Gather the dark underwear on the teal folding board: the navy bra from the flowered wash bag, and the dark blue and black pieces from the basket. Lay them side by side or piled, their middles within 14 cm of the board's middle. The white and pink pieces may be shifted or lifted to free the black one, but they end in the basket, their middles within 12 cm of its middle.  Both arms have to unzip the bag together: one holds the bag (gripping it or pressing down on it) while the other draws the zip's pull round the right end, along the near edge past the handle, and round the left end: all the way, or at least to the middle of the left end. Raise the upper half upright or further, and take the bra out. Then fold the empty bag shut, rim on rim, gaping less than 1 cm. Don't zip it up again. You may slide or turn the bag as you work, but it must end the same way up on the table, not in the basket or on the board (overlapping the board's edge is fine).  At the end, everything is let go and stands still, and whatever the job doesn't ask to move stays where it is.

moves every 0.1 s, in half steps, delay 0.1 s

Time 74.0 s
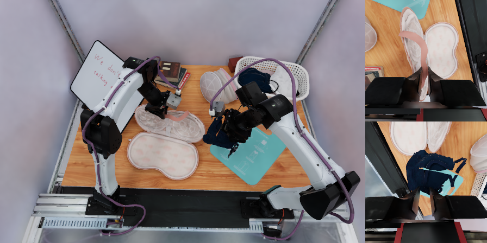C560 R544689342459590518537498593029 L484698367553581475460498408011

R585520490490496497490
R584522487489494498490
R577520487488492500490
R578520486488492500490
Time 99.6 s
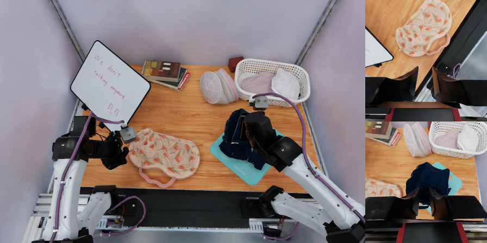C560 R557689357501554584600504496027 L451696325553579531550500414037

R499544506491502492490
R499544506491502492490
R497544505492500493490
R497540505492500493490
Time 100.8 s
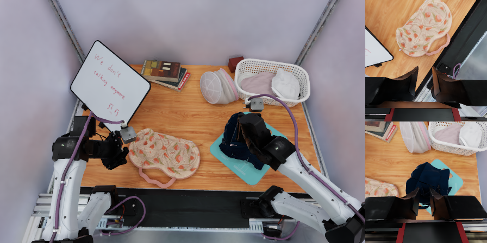C560 R556695358504557582600500495027 L451696325553579531550500414037

R506530497
R509560496
R510566494
R509566493
R504558498504498505490
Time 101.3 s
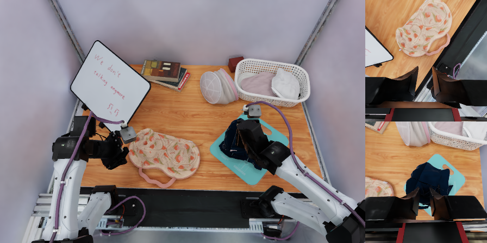C560 R558705356505559580600498495027 L451696325553579531550500414037

R500546500506498506490
R499544490497498505490
R496538486490498506490
R496540479484498504490
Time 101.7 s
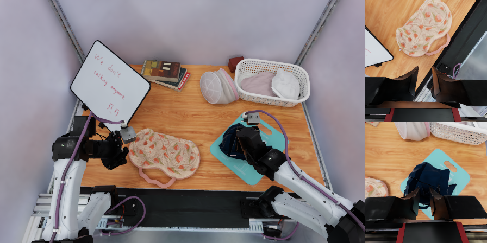C560 R559713355505559581600498495027 L451696325553579531550500414037

R494532483485498505490
R494536478484498504490
R496540475482498503490
R498544471480498502490
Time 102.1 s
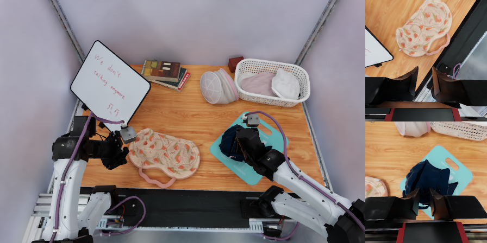C560 R559715354505561579600500494027 L451696325553579531550500414037

R498542471481498501490
R498542471479496500490
R500544468478496498490
R501548466478496498490
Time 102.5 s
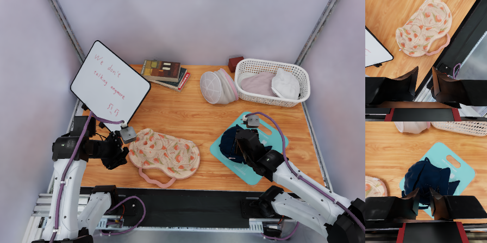C560 R559717353505562578600501493027 L451696325553579531550500414037

R501550463476494497490
R501548463476494497490
R501544466478494498490
R501544466478494498490
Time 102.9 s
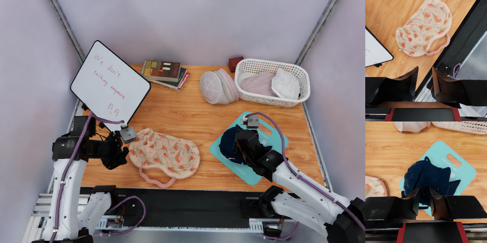C560 R559718353505563578600501492027 L451696325553579531550500414037

R501544466476494497490
R501544466476494497490
R503542467479494497490
R504538470481494496490
R506534471481496496490
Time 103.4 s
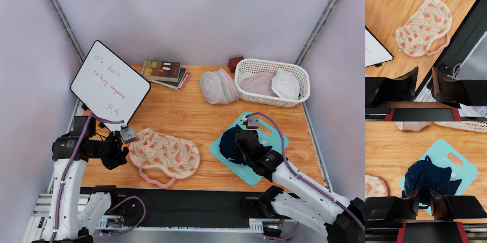C560 R558718352504564577600503493027 L451696325553579531550500414037

R506532474482496494490
R507530476484496495490
R506528478485498494490
R508528479485498494490
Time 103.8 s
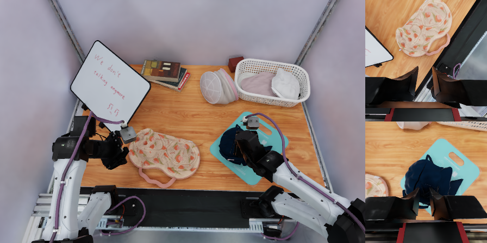C560 R558719352502564577600504493027 L451696325553579531550500414037

R509526477485498494490
R508526479485498494490
R508526479485498494490
R508526479485498494490
R508526479485498494490
R508526479485498494490
R508526479485498494490
R508526479485498494490
R505516487491498495490
R503506495497500498490
R503506495497500498540
R503506495497500498540
R504508493495500497540
R515508495496502491510
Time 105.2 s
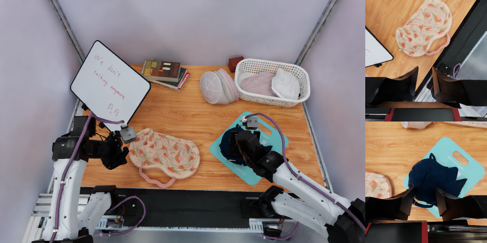C560 R555719351498565576600507496064 L451696325553579531550500414037

R519510495496504491505
R519508495497504489500
R521510496497504489500
R522510494497504489500
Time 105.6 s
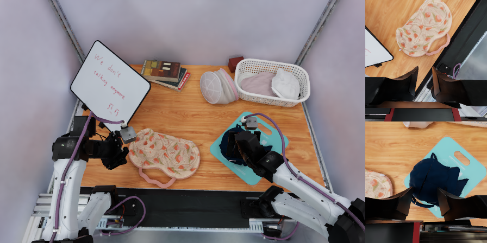C560 R555719351497565576600508497070 L451696325553579531550500414037

R522510494497506489500
R521470487494506490500
R521430480493510489500
R526398483494512490500
R527376493500512493500
R543392530505514496500
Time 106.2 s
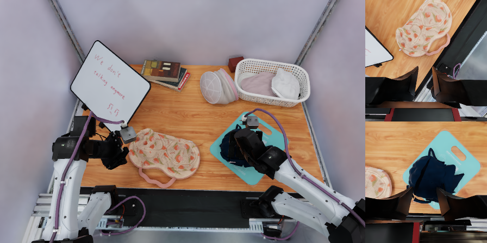C560 R557715347501572569600503495070 L451696325553579531550500414037

R557408561510516499500
R555434572512514500500
R552442581515506497500
R543440593517500498500
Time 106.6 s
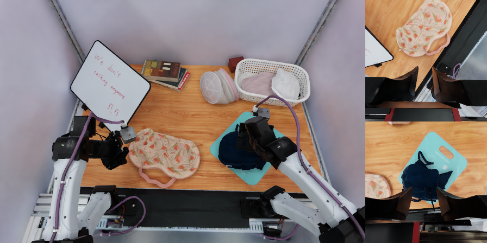C560 R566710349509578561599501484070 L451696325553579531550500414037

R546432608523500500500
R550424624530500501505
R551424630533498499505
R553424631533498496500
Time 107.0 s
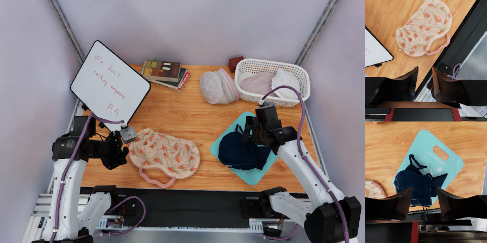C560 R573712356510583556598501480073 L451696325553579531550500414037

R558422634534498494500
R543420613535498492500
R548422612536498491500
R554422613534500490500
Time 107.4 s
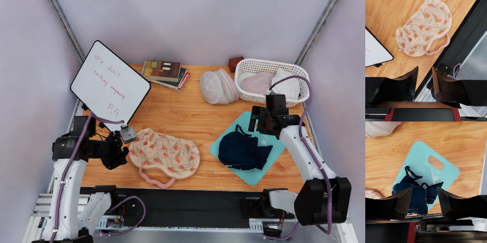C560 R580713366509584554598503478074 L451696325553579531550500414037

R569422627532504489500
R561424613532504489500
R561426610533502487500
R562426611531502486500
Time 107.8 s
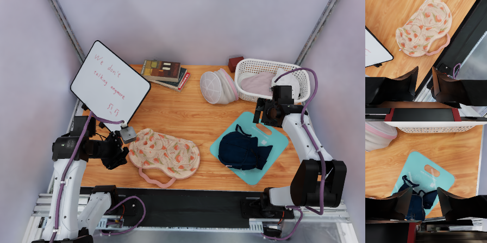C560 R586713375509585552597504476074 L451696325553579531550500414037

R577424626531504486505
R568428609530502485505
R568430605530502485500
R570428606528502484500
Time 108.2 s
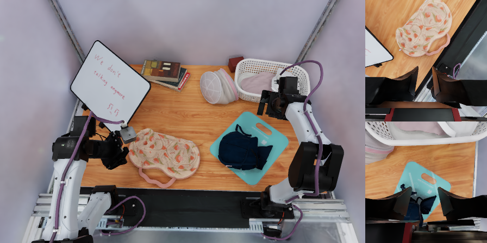C560 R592713384510585551596505473079 L451696325553579531550500414037

R582426620528504484500
R590434623525506482500
R591442614520506482500
R589440610519506483500
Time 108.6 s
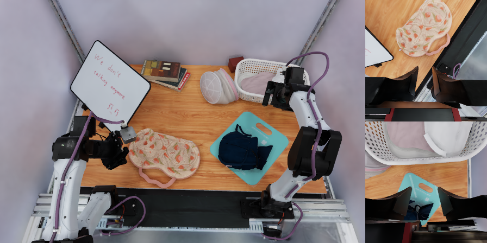C560 R600712396511585552595505470079 L451696325553579531550500414037

R590438608519506483500
R589438601519506483500
R573440580517504482500
R566442569517504482505
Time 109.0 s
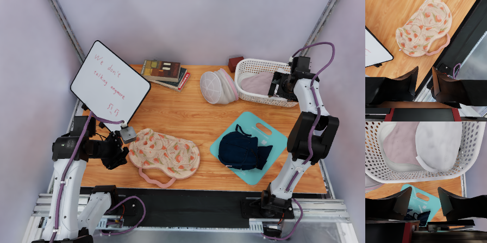C560 R609712408513585551594505467079 L451696325553579531550500414037

R560442563517502482505
R562440564518502481500
R563442563520502482500
R558444555517502482500
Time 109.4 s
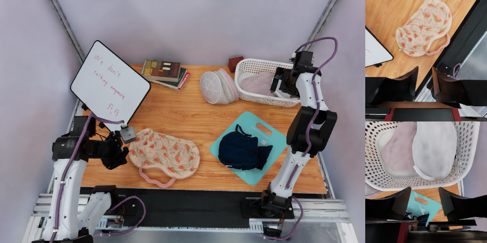C560 R613712413514586549594505466083 L451696325553579531550500414037

R554442550517502482500
R552440549520502482500
R550440545520502482500
R552442547520502482500
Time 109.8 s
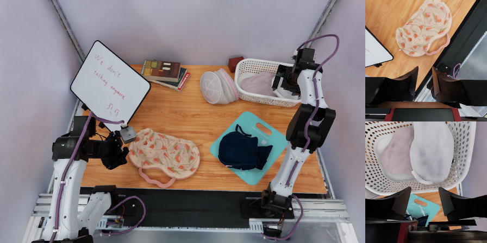C560 R615713416514587548594504465083 L451696325553579531550500414037

R552440549520502482500
R548442544520502482500
R544444535520502482500
R542442532520500482500
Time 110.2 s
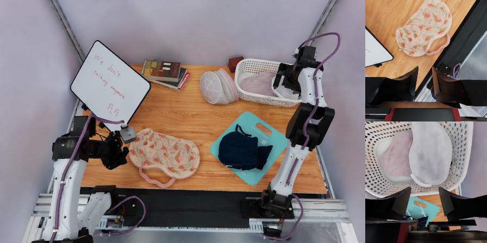C560 R617713418514587547593504464083 L451696325553579531550500414037

R541440533521500480500
R541440533521500480500
R542440536523500481500
R538444534522502483500
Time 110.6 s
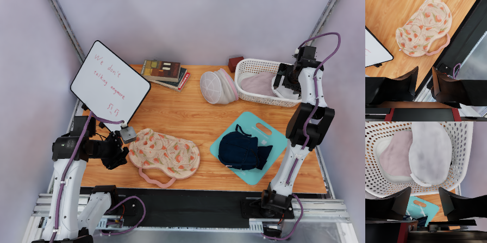C560 R617712419514587548594504465083 L451696325553579531550500414037

R530456527518502485500
R519470518512502488500
R510480511507502492500
R504486505
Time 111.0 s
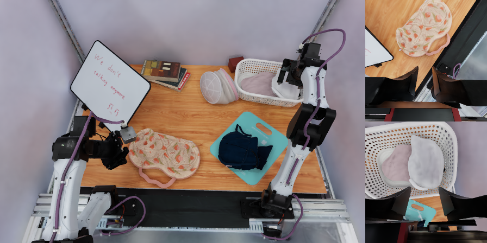C560 R621707422519582554594501465083 L451696325553579531550500414037

R499490502
R496496500
R495496497
R495498497
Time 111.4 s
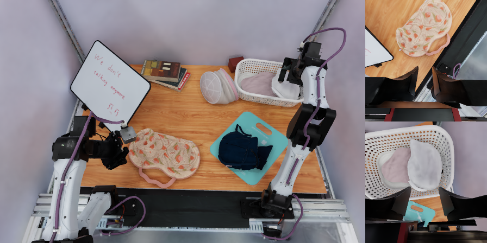C560 R622706423521581555593500464083 L451696325553579531550500414037

R494498499
R494498499
R497498498
R498498496
R498498496
R497498498
R498498496
R503520518507500500500
R508540535514500496500
R508546542515500497500
R508554542514500496500
R510546543514500496500
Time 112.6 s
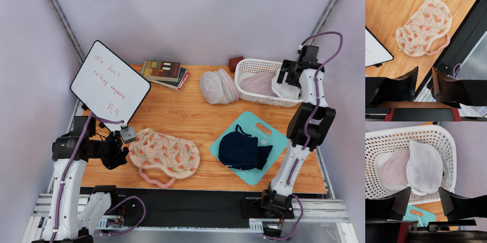C560 R623710425522579558593500464083 L451696325553579531550500414037

R508546535511500497500
R506556525
R503564518
R503566515
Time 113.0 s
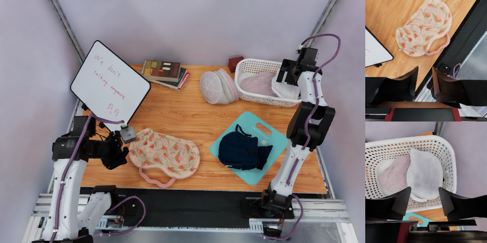C560 R624712430524573564594500465083 L451696325553579531550500414037

R502564513
R501568510494500503500
R499572509493500505500
R500578507491500504500
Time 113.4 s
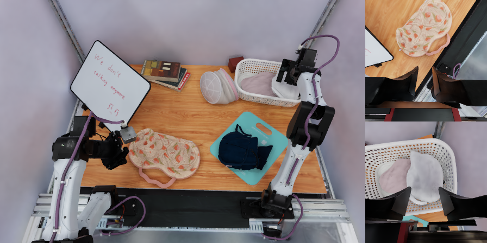C560 R625712431524572565594501465083 L451696325553579531550500414037

R499580506491500504500
R500582504491500504500
R498576503491500504500
R499568502491500504460
